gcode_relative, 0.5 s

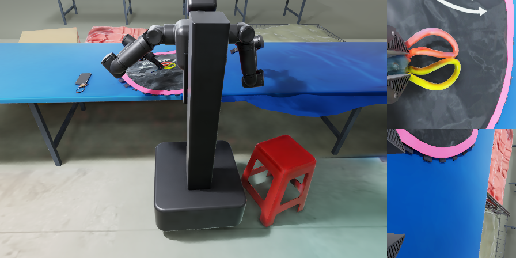R 489 -343 174, 80 22 -56, 28 -96 2, 108. L 425 235 91, 41 -51 -76, -79 -62 0, 31. Camera -1329 154 894, 78 -8 -62, -8 -100 3

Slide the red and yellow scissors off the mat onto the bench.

T2 G91 G1 X5.9 Y14.9 Z0.5 A0.1 B-0.1 C1.5 S0.0
